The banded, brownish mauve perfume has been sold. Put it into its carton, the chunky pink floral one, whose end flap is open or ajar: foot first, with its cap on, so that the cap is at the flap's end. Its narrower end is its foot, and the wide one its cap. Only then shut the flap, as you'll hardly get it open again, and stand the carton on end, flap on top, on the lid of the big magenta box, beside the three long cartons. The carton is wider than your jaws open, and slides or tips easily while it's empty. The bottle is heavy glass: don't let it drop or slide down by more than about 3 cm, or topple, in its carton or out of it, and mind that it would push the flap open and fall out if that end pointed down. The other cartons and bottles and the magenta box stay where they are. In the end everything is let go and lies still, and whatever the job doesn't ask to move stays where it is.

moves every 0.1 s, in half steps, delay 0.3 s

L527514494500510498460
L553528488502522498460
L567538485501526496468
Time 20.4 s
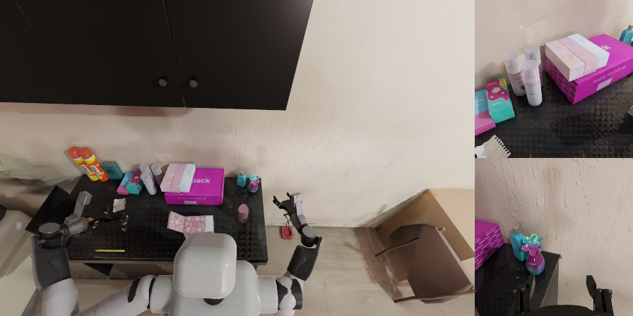C549 R570741400473527592596502528070e561767278 L360741373539560570588499452071e375721257

L540524488500514498487e496474485
L542524489500516498500e492464485
L553536484498522500500
L566542482498526498500
L542524489498516498500
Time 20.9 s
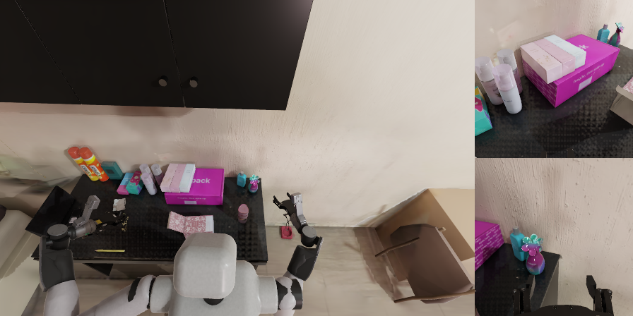C549 R570741400473527592596502528070e561767278 L372746371551557564579500438027e375719255

L542524491500516498500e492472501
L557528487502522498500e487466504
L568544479498528498500
L543528487498516498500
L540526488498516498500
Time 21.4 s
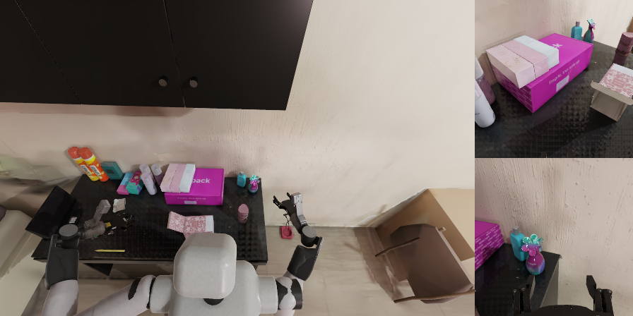C549 R570741400473527592596502528070e561767278 L385753368562556555566499425027e374715255

L555530487500522498500e487472518
L567536485500526498500e484466526
L543528487498516500500
L543526487498516498500
L555530487500522498500
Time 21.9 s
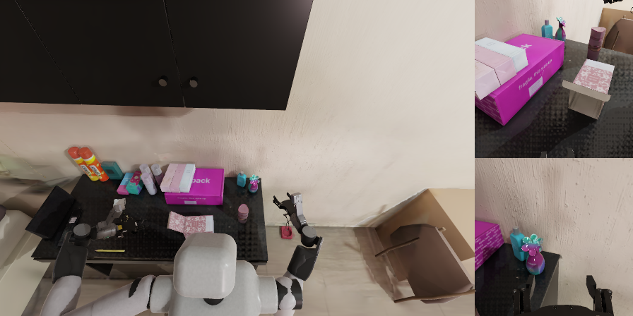C549 R570741400473527592596502528070e561767278 L398760365573554543551499414027e371710258

L566536482500528498500
L542522489500518498500e489474533
L540524490500516498500e488472537
L551534484500520498500
L560536481498524498500
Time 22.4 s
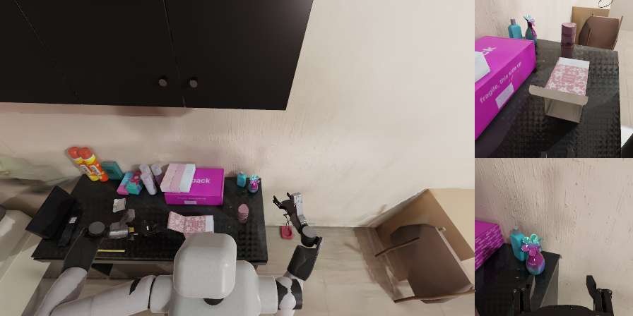C549 R570741400473527592596502528070e561767278 L411766362580552530536499407027e369705266

L539526486498516500500
L530522489498514500500
L530520489500514498500
L530520489500512500500
L524518490498510500500
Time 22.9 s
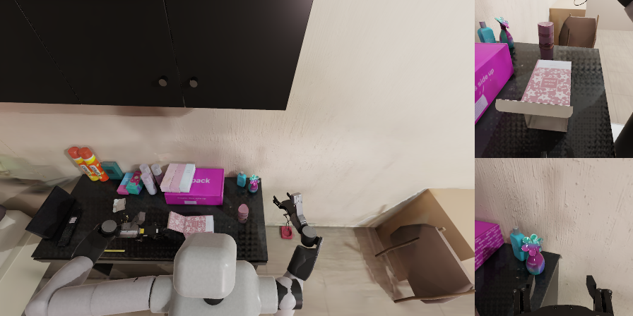C549 R570741400473527592596502528070e561767278 L422772359584550518521500402027e367699276

L522514491498510500500
L515512494498506500500
L511510496500504500500
L509508495500504500500
L509508495500506500500
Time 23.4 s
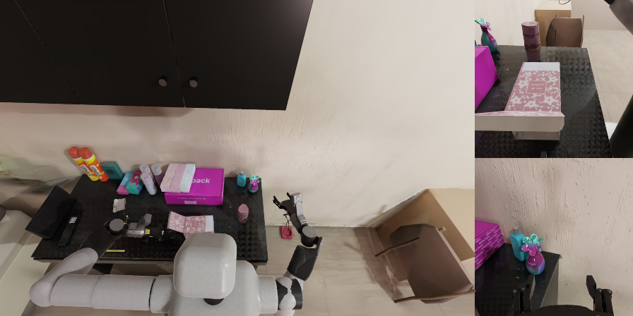C549 R570741400473527592596502528070e561767278 L428775358586550511513500401027e367696285

L509508495
L509508495498504500500
L507506495
L503504496
hold
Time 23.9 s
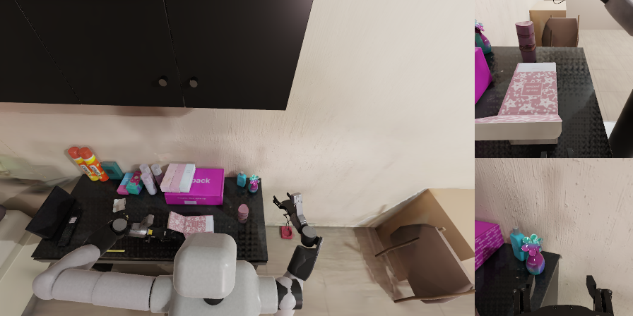C549 R570741400473527592596502528070e561767278 L430777357587549508510500400027e367694288

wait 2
L498502500e500500498
L494502499500500502500e499500496
L490500500501498504500e500498490
L486500500501496504500e498498486
L484500499502496502500e499500484
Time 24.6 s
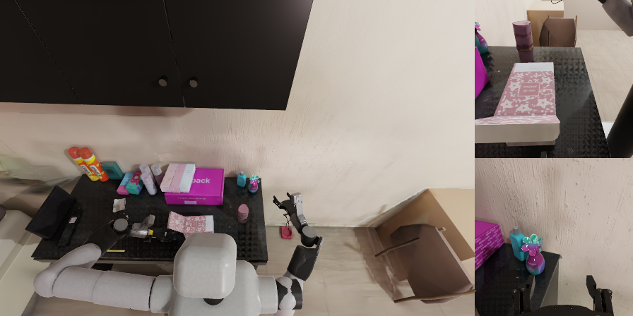C549 R570741400473527592596502528070e561767278 L430777357586550507509500400027e367694289

L482500499500494502500e499502482
L482502499499494504500e499504480
L488502500502494502500e499508480
L494500501e499514480
L500504500500496498500e500510488
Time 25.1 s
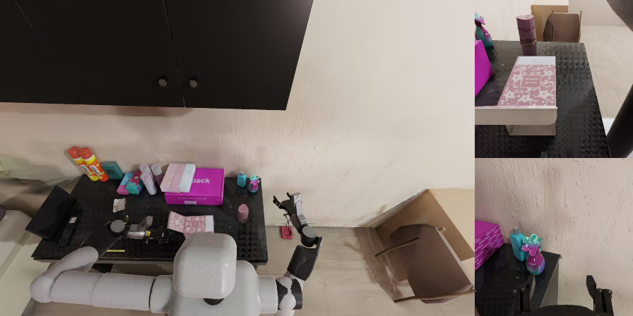C549 R570741400473527592596502528070e561767278 L426778356584553511513500401027e367695285

L504504503e499512492
L510508500e500522490
L519512495496500497500e502532488
L529514495497502495500e502542486
L535514496497504495500e502552486
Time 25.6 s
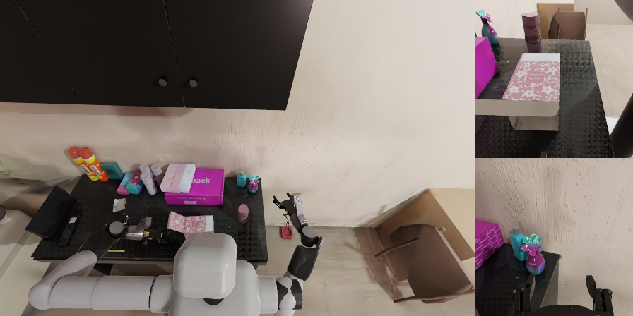C549 R570741400473527592596502528070e561767278 L425779357584553514516501401027e366697283

L537510496499506496500e503560480
L534504502501506496500e504566474
L534504502500508498500e505572468
L530502501500508500500e504576462
L526502502500506498500e503580456
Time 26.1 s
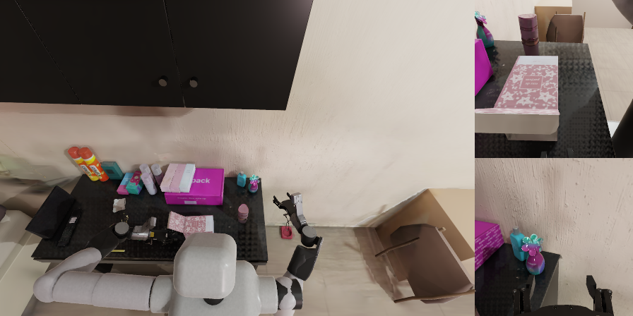C549 R570741400473527592596502528070e561767278 L432781357586550512513500401027e367697288

L518502501e504582450
L510502500e501584443
L506500499e502584438
L504500499e502584438
Le502584438
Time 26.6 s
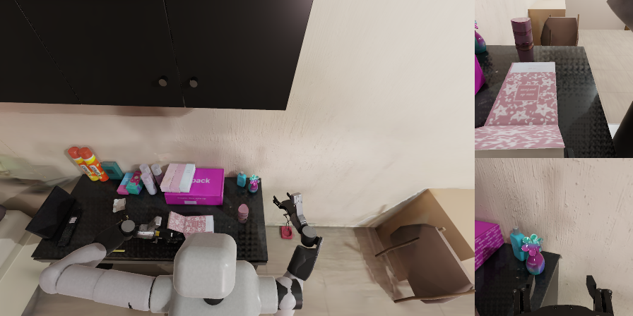C549 R570741400473527592596502528070e561767278 L437781358587549509510500400027e367697292

Le502584438
Le502584438
Le500584437
Le500584437
Le500584435
L516510501
L528516503
L527516496
L521514497
L518512499e507486532
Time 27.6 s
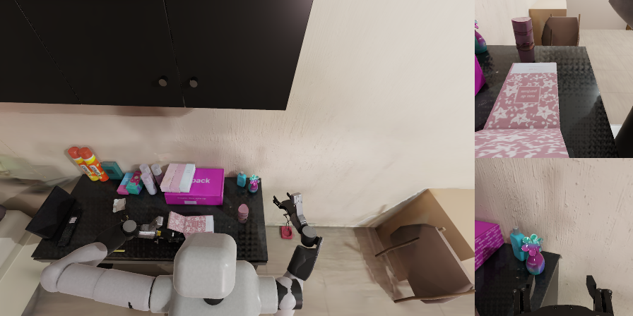C549 R570741400473527592596502528070e561767278 L440783358587549509510500401027e368697294

L519510497e509484534
L508504499
L506502501
L508504501
L510506500e509484530
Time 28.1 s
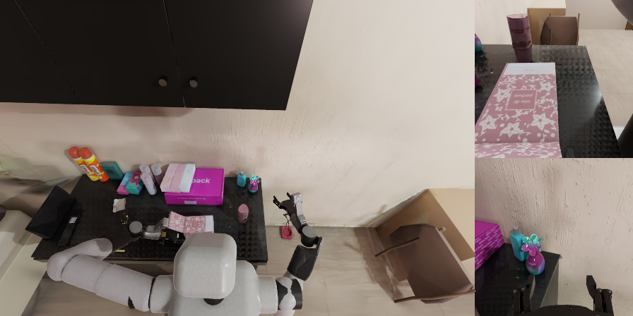C549 R570741400473527592596502528070e561767278 L445786358587549508509500400027e369695301

L511506498e513480534
L508506499
L506504501
L504502501500500500473
L500502500500500500473
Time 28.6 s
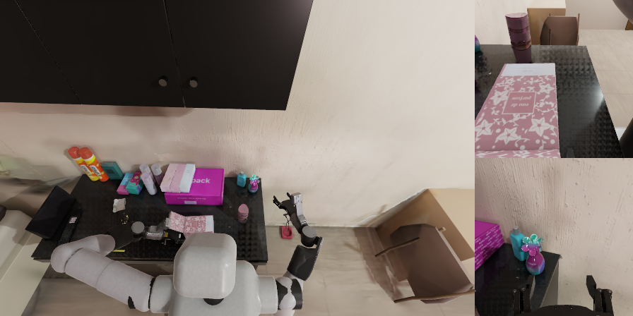C549 R570741400473527592596502528070e561767278 L447787358587549508509500400027e371693305

L500500500500500500485
hold
hold
hold
hold
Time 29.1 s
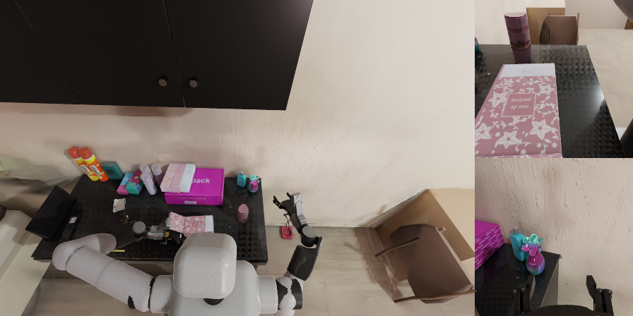C549 R570741400473527592596502528070e561767278 L448787358586550508509500400003e370692303

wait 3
L500462500
L500424500502502502499
L503396507508506503499
L502388511512508504499
L502382512515510505499
L503376517517510505499
L503376517517510507499
L504378513517512507499
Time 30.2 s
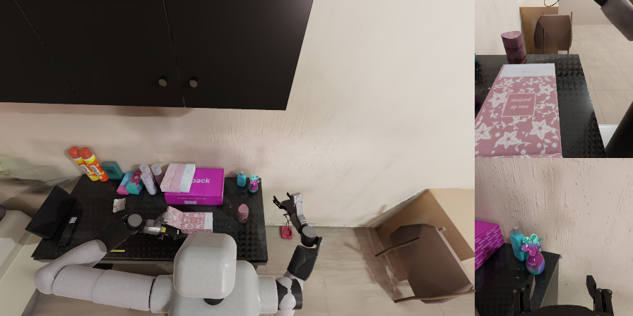C549 R570741400473527592596502528070e561767278 L447766357584554504503503400003e367693288

L502380511517512507499
L500382510515512509499
L501426508509508506499
L501472506506502503499
hold
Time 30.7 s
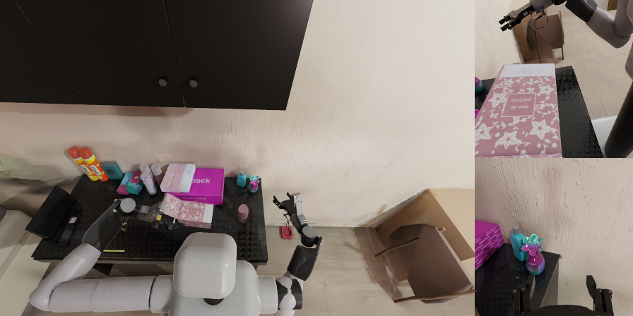C549 R570741400473527592596502528070e561767278 L447737359581559501492513401003e366698280

hold
hold
hold
hold
hold
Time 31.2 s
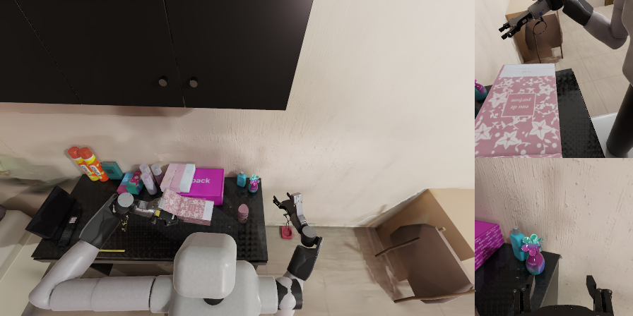C549 R570741400473527592596502528070e561767278 L447734359580560502491516402003e366697281

hold
Le500500500
L500500502502500498499e500502500
L497500504504500499499e500504498
L493498507506500499499e500506498
L492496509508500499499e501508496
L490496513510500500499e501512496
L490496514512502500499e501516496
L491494517514502498499e501520496
L493492517516502499499e503522496
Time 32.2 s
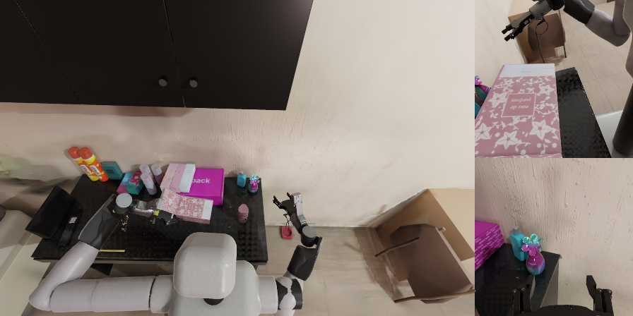C549 R570741400473527592596502528070e561767278 L446733361580560505490521403003e366699280

L495492517518502499499e502524498
L499492518519504497499e504526503
L505490521519506497499e503528507
L509490522521508497499e504530513
L513486522525510498499e505530517
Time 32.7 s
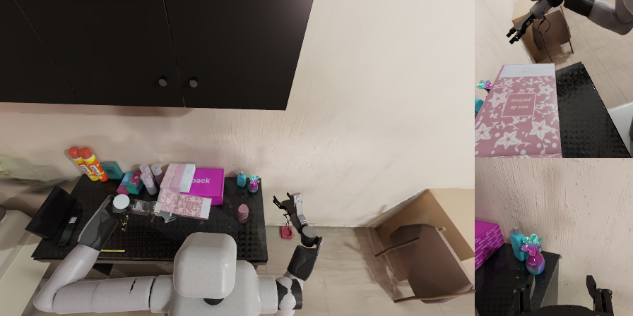C549 R570741400473527592596502528070e561767278 L445732365580558512488535407003e367704280

L519486521525512498499e507530521
L525484522524514500499e507528530
L531484523524516500499e508526536
L537482522526518500499e509522542
L541480519528520503499e511518546
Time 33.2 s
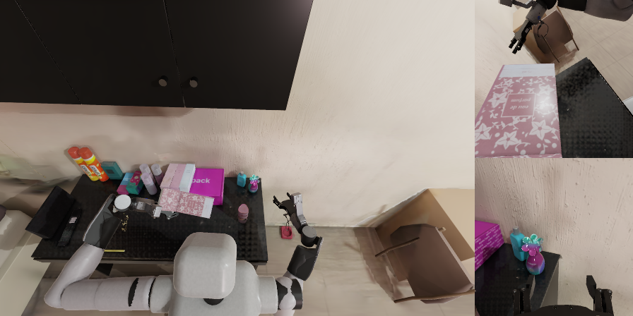C549 R570741400473527592596502528070e561767278 L448730370582555515480553418003e368711285

L548478518527522506499e512512553
L550478516529524509499e513506559
L552478515531526509499e514498561
L553478513530528513499e514488561
L553480513530528515499e516478565
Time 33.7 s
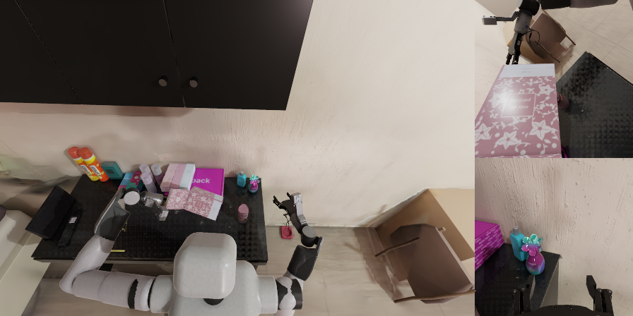C549 R570741400473527592596502528070e561767278 L459726374582556514463569438003e371715296

L551480512531528519499e516470563
L545482509531528521499e517462559
L541482509533528524499e517454556
L533486511532526528499e518448552
L526488512530524529499e519442546
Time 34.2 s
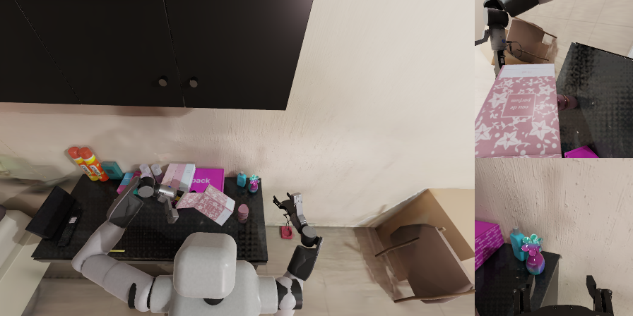C549 R570741400473527592596502528070e561767278 L471722376576565510440574470003e375709311

L518488515529522531499e518436539
L509488518531522531499e519432532
L501488520529520533499e518428523
L492486523527516533499e517428517
L484484526527512535499e518428511
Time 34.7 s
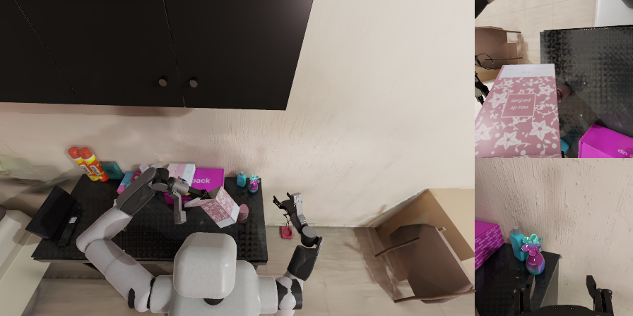C549 R570741400473527592596502528070e561767278 L477720380559579516420559504003e380695322

L478482525525510532499e517430505
L473482526525510532499e516434499
L469480527523508532499e515436494
L465476527519504530499e516440490
L463474526518502527499e514446488
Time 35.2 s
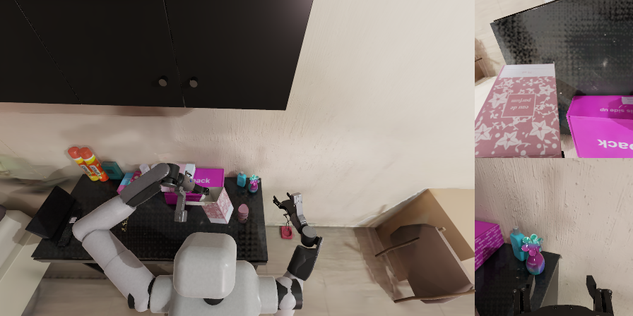C549 R570741400473527592596502528070e561767278 L473717385537588529408530524003e384679324

L464476524516502525499e512454486
L466478521515502521499e510460486
L471480518511500518499e508468487
L476482512508500513499e508474489
L482486509507500509499e506482491
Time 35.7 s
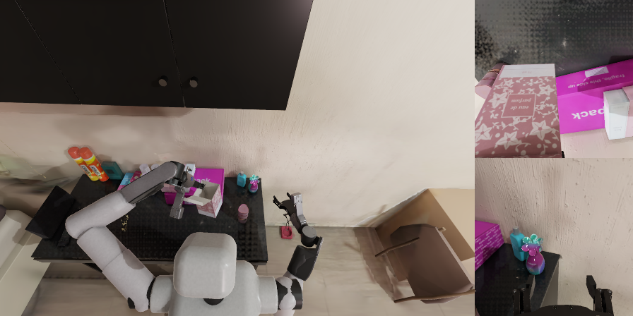C549 R570741400473527592596502528070e561767278 L465711391518589542405505530003e387666322

L487492508505498507499e503490494
L493498503e502496498
hold
hold
hold
